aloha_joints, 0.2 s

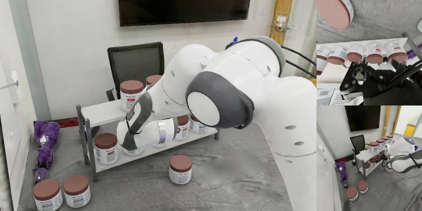R joints 55 30 -31 -122 29 180 -4, 664 233 196, 57 5 -82, -8 100 0, 88. Camera -259 433 843, 84 -26 -48, -29 -96 0
[0.964, 0.516, -0.548, -2.121, 0.512, 3.136, -0.075, 1.00]

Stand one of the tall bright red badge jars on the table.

[0.884, 0.592, -0.472, -2.056, 0.527, 3.160, -0.081, 0.91]
